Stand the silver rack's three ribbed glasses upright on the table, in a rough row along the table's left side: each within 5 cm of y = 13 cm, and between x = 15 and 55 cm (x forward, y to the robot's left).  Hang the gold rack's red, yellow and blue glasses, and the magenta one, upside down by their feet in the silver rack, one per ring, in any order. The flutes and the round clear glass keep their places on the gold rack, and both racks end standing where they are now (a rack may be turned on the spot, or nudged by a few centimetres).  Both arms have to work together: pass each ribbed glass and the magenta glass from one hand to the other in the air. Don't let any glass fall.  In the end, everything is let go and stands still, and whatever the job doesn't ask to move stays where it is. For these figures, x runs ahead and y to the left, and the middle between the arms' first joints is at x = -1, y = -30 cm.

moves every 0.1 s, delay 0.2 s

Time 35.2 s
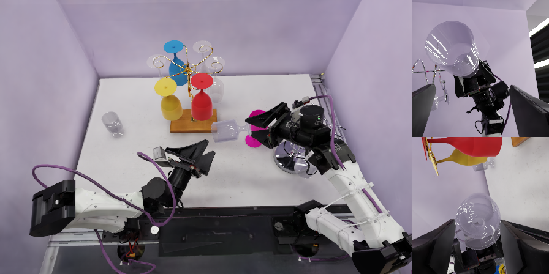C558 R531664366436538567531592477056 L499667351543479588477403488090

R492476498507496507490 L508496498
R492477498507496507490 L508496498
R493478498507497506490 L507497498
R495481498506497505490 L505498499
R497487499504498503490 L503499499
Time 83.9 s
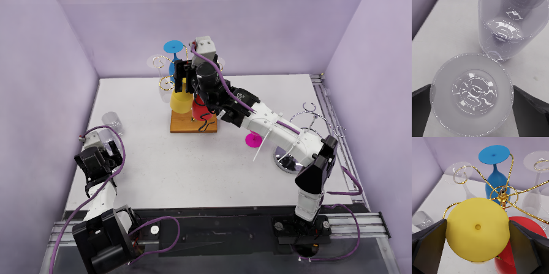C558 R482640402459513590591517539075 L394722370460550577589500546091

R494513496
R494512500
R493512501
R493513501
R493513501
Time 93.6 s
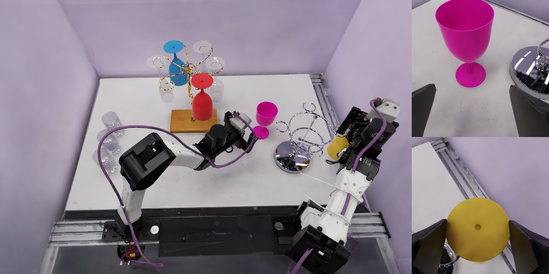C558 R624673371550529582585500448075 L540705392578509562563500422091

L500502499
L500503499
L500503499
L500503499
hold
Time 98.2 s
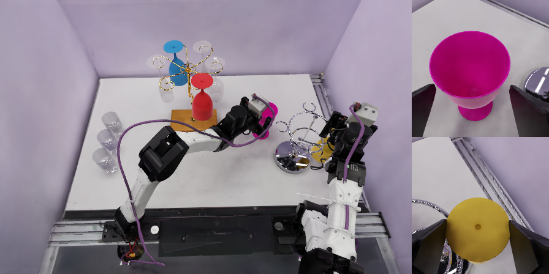C558 R612678372544530584588502453075 L555705408576517562563501423091

L506502504
L506501504
L507500505
L507501505
L507503505
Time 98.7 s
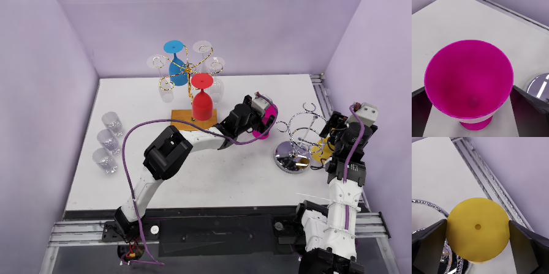C558 R612678372544530584588502453075 L558705410576517562563501423091

L507504505
L504504503
L502504501
L500503500
hold
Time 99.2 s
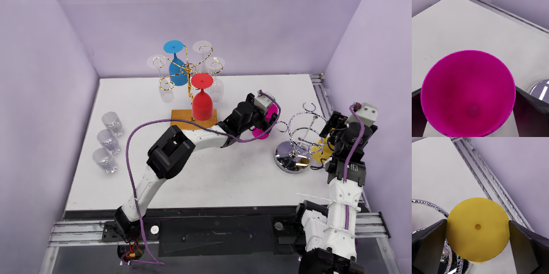C558 R612678372544530584588502453075 L560706412576517562563501423091

hold
R500500500500500500516 L500501500500500499460
R500500500500500500516 L500501500500500499460
R500500500500500500516 L500501500500500499460
L500501500500500499460
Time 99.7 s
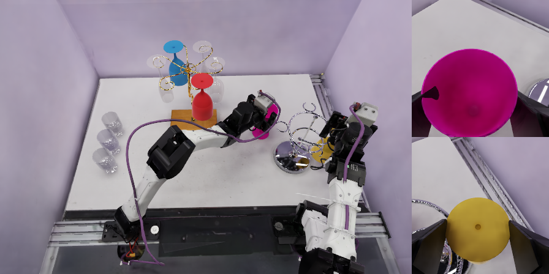C558 R612678372544530584588502453088 L560706412576517562563501423080

L500501500500500500460
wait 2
R499497498498500500500 L499488498
R498492497497500501500 L497474497501500499490
R497490494496501501500 L494464494499500496490
R496487491496501501500 L490455491497499493490
R494484487496501502500 L480446484494498487490
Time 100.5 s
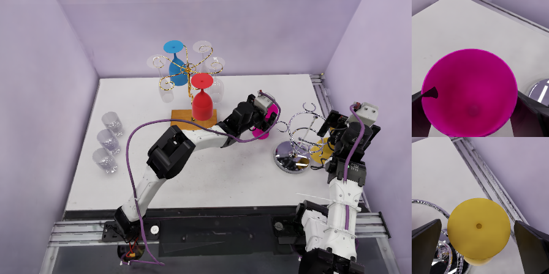C558 R612677372544530584588502453090 L560706412576517562563501423081

R492481485497501503500 L470438478491497482490
R485478478500501505500 L464438472490496479490
R479477472503500507500 L465437471490496477490
R480487474502500507500 L475446476493497479490
R476484473506499508500 L477451474492497479490
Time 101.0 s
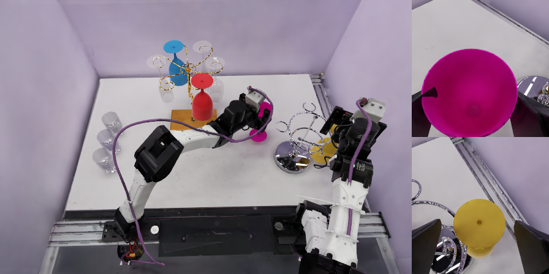C558 R609669368544531584588505452090 L550696405575516564566485426081

R472482475509497510500 L476455473492496479490
R475487480507497509500 L477463475492496482490
R472486484509495511500 L477457472492496480490
R469486490510493514500 L476452470493496478490
R474490493508494512500 L479459473494497481490
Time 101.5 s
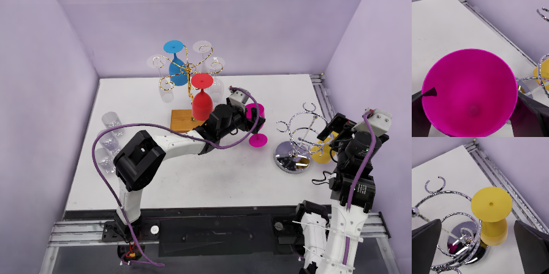C558 R601661359539523589588519456090 L543688397575511565564465431081

R472488496509492514500 L478458471493497480490
R470487498510491515500 L478456470492497478490
R477489498508493512500 L481466473493498482490
R473488499509491514500 L479464472493498481490
R473487501510491515500 L478461472492499479490
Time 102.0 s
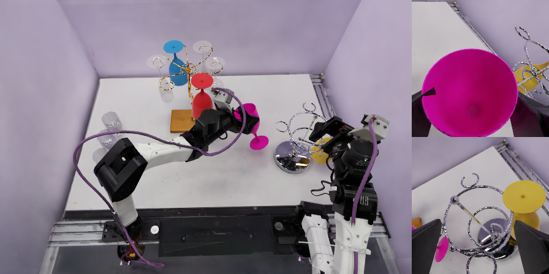C558 R590659358525518595588535470090 L534680389574505567560449438081

R467485503511489518500 L471462472490499477490
R463485505512487520500 L467458474489499475490
R465487506511488521500 L466454481490498473490
R467487506510489522500 L466456486490498473490
R466484505510489522500 L464459492490498474490
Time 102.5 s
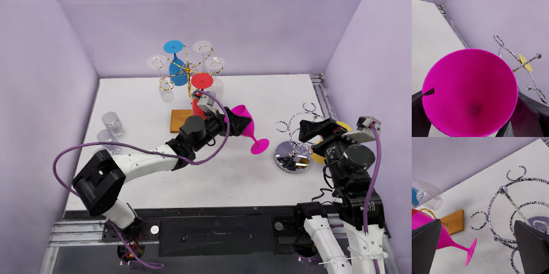C558 R575654359502509600582557494090 L525669380573495568546430446081

R466482504510489523500 L464462494489498474490
R465482502509489523500 L465462494490499474490
R466481501509490524500 L466462493491499474490
R465480500508489525500 L467463493492500475490
R465480500507489525500 L467464494492500476490
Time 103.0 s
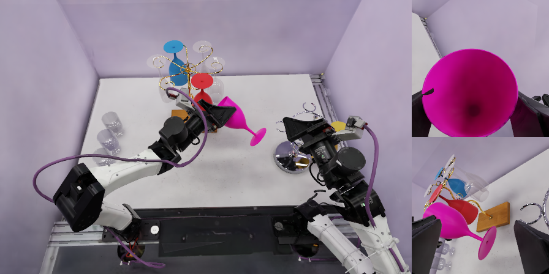C558 R558649359479497598563576516090 L512657380566484574527414457081

R464483499505489524500 L466466496493500476490
R459486498503488522500 L466468498493500477490
R455492498501488520500 L469473499494501479490
R456495499500489518500 L474477499494501481490
R468496501500493514500 L481483496496502485490
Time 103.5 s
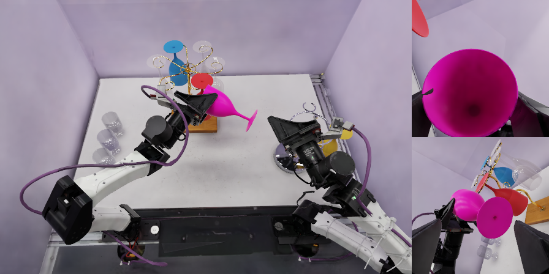C558 R544644356464484592538587530090 L501647382558475578507407464081

R473497502499495512500 L487488494497503489490
R477497503499497510500 L490491493498503491490
R476501502499496508500 L491492493499502493490
R477506503498497505500 L492492492499502494490
R482507502498498503500 L493492491500502495490
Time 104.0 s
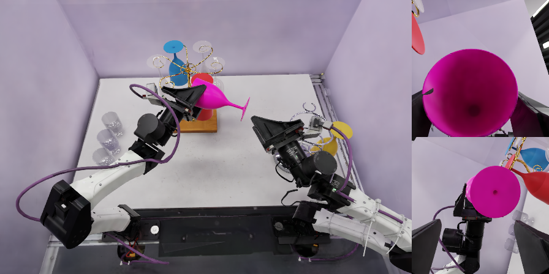C558 R531643356457478588520592533090 L495642385553471580495405469081

R485504501499498503500 L494493491500502495490
R487504501499498503500 L496495492501502496490
R488506503 L497496492501502497490
R487508503498499501500 L497496492
R487509502 L497498492
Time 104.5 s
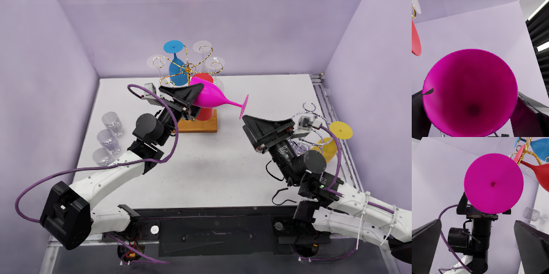C558 R525642356455476586513594533090 L494641384552470580491405470081

R487509501498498500500 L497497493
R491509501 L497496495
R494509501 L499496497
R496509500
R496509500
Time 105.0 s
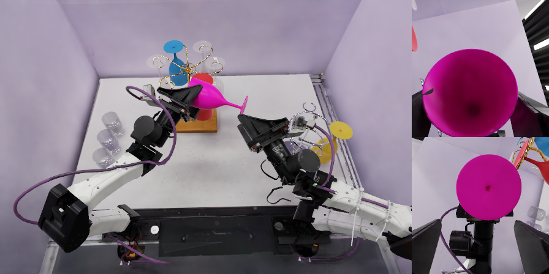C558 R522642357455476586510594532090 L493640383553468579489406469081

R496510500499500497500 L501502501
R496510501499500497500 L501502501
R496509501499500497500 L501502501
R497506500 L500502501
R498503500 L500502501
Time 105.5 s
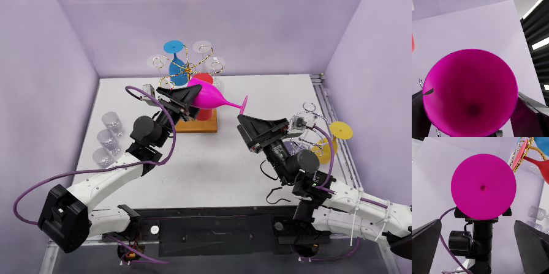C558 R522643357455476586510594532090 L493640382553467578488406469081

R499502500 L501502501
hold
R500502501
hold
hold
hold
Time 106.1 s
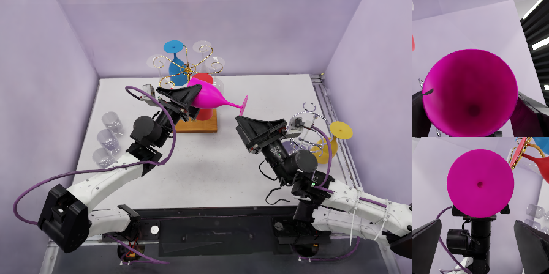C558 R521644357454477586511594532090 L493640382553468578488406469081

hold
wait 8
R500498504499498499500
R499495508499497499500
R501493512
R501488512500497501500
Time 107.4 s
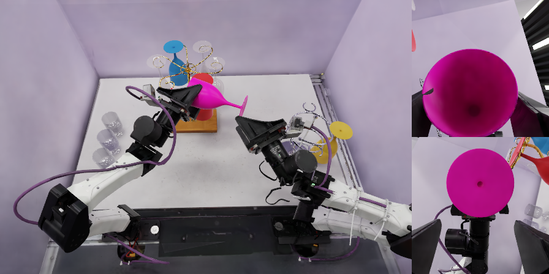C558 R521645358454478586513594531090 L493640383553468579489406469081

R502480509501496503500
R503476507502496505500
R503477504502497505500
R504478504502498506500
R505478504502500506500 L501499498
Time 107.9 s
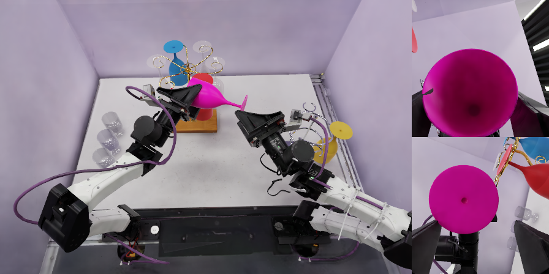C558 R522647364453482586517594530090 L493640383552468579489405469081

R507478506502500506500 L501499497
R507478505502501506500 L501499497
R508478506502501506500 L501499497
R508478506502501506500 L501498497
R508478508502501506500 L501497497
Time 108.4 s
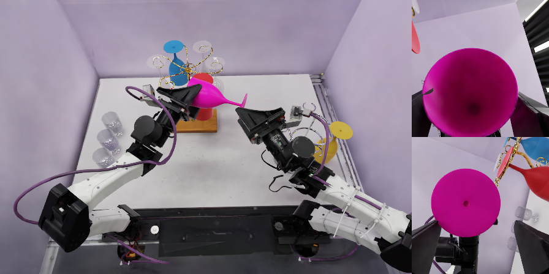C558 R523647366452481586517594530090 L493641383552469580490405470081

R507479506501501506500 L501497497
R506479503501501506500 L500497497
R505480501501501505500 L500497497
R505481500502501505500 L500497498
R505482500502501505500 L499497499
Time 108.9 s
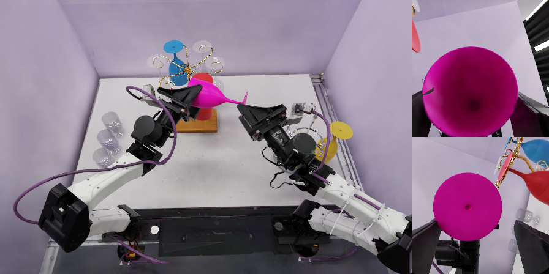C558 R523645368452481586516594530090 L494641383553469579490405470081

R504483500501501505500 L498497500
R504484500501501504500 L497497501
R503487499501500503500 L496498502
R501493499 L497500503
L497502503498497500490
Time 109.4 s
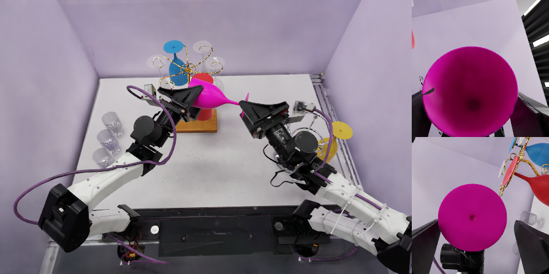C558 R525641368454479586513594530090 L494640382555467577488406468081

L498502504498498500490
L498503504
L499504504
L499504503
L500504503
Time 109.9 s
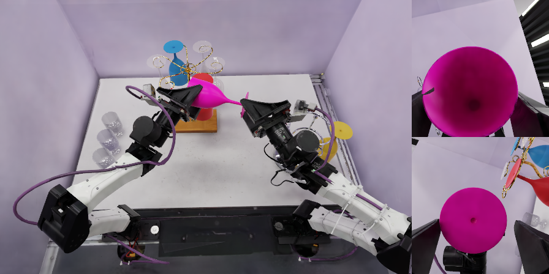C558 R525641368454479586513594530090 L494639382554467577488406468081

L500504502
L500503502
L501502501
hold
hold
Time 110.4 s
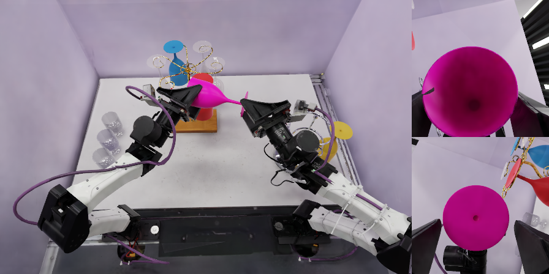C558 R525641368454479586513594530090 L494640382553468578489405469081

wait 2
R501499502
R502498505
R503497506
R503497507
R500498504
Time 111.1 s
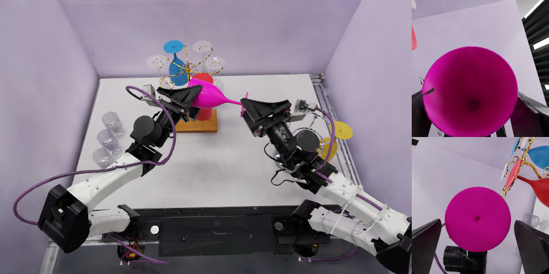C558 R525641369455479587513594530090 L494640382554469578489405470081

R499499501
R498499499
R498498499
hold
hold
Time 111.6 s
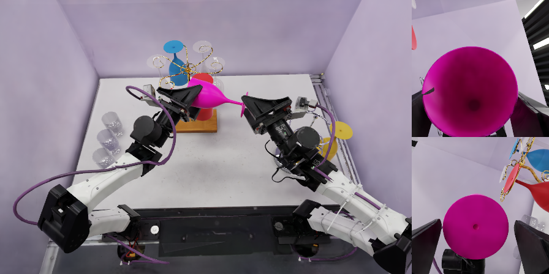C558 R526641371454479587514594530090 L494640382554469578489405470081

hold
hold
hold
hold
R501500500500500500460
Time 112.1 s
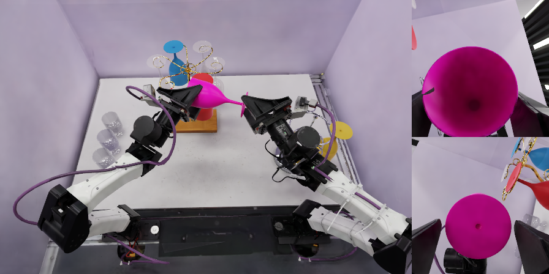C558 R526640371454479586513594530090 L494640382554469578489405470081

R501500500500500500460
R500501500500500500460
R500501500500500500460
R500501500500500500460
R500500500500500500460
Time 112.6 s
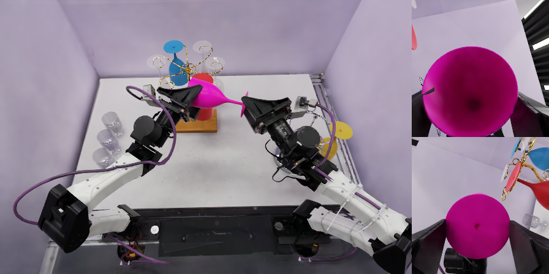C558 R526640371454479586513594530075 L494640382553469578488405470081

hold
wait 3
L499499500501499500514
L500499500501499500511
L500499500501500500511
hold
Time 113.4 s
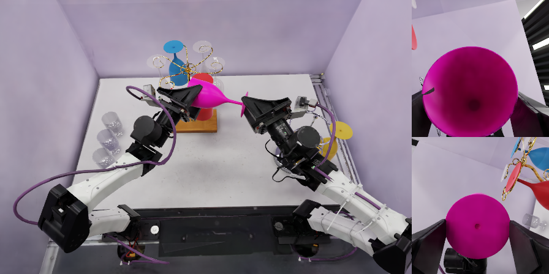C558 R526640371454479586513595530075 L494640382553469579488405470085

hold
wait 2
R501497503500499500490 L495505493499500501500
R502495506500497500490 L491510487498500501500
R506494510500498500490 L489518481498500506500
R510494513500500500490 L488528478498500512500
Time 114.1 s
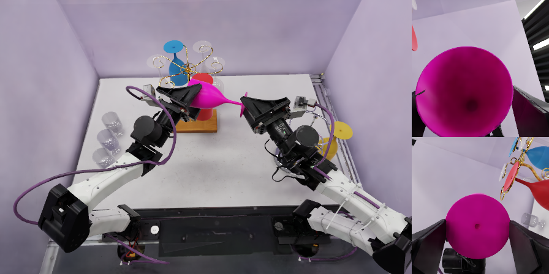C558 R525641371453480586513595530075 L493640382553468579488405470091

R512497514498502497490 L491528485500500518500
R513499516497503495490 L495527493501500523500
R521491514497504491490 L499527502501499527500
R529483513497506487490 L502524507500499529500
R523486508498505489490 L503515505500501522500
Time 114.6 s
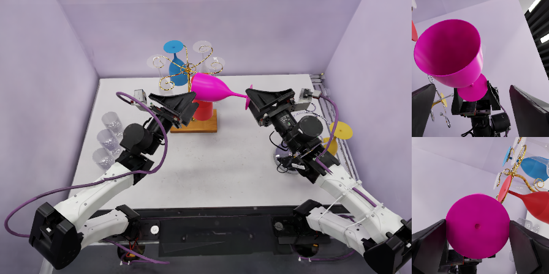C558 R530640378455483588517595527075 L488641376555470578500407464091

R521490506497504486490 L502508505502501521500
R520498506496504483490 L501510507502501523500
R523504510493505478490 L501511510502501526500
R527507512493506476490 L501509511503501527500
R523516512491504474490 L501512511503502528500
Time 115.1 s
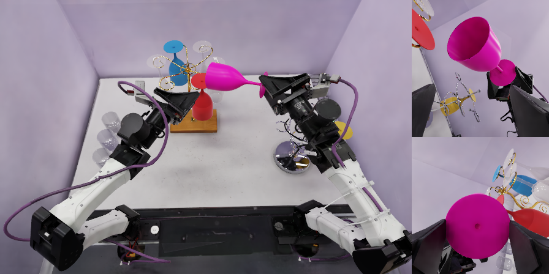C558 R543632384463491592534591522075 L488641380559480578526413459091

R520526514489503472490 L501514511502502528500
R520531516488502472490 L500515511502502529500
R520532516488501472490 L499514511502502528500
R522532516488501472490 L498514510502503528500
R524531516489500472490 L497514510502503528500
